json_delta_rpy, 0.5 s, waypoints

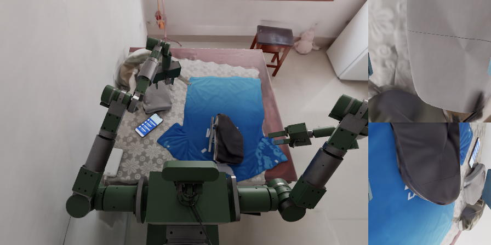R 294 -435 169, 9 80 -60, 6 59 80, 82. L 628 119 173, 11 11 -99, -40 91 6, 86. Camera -115 30 1073, 48 -2 -88, 0 -100 2

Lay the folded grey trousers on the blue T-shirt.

{"right": {"position": {"x": -18.7, "y": -41.7, "z": 66.5}, "rotation": {"roll": -1.3, "pitch": 0.0, "yaw": 9.2}, "grip": 0.96}, "left": {"position": {"x": 1.1, "y": -1.0, "z": -3.9}, "rotation": {"roll": 0.2, "pitch": 0.4, "yaw": 0.2}}}
